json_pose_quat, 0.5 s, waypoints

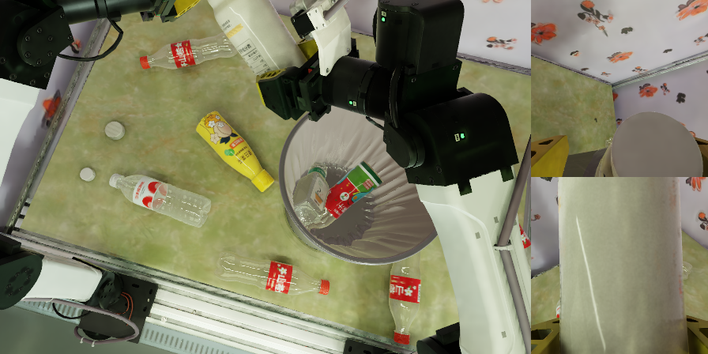R 382 44 376, 30 83 -47, 89 -42 -18, 58. L 444 147 440, 67 -68 -30, -14 -51 85, 68. Camera 135 0 773, 24 6 -97, 26 -97 1
{"right": {"position": [0.382, 0.044, 0.376], "rotation": [0.338, -0.748, -0.419, -0.388], "gripper": 0.058}, "left": {"position": [0.444, 0.147, 0.440], "rotation": [0.481, 0.796, 0.120, 0.346], "gripper": 0.068}}

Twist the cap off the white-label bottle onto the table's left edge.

{"right": {"position": [0.381, -0.001, 0.367], "rotation": [0.290, -0.715, -0.495, -0.399], "gripper": 0.039}, "left": {"position": [0.381, 0.157, 0.455], "rotation": [0.524, 0.790, 0.051, 0.314]}}
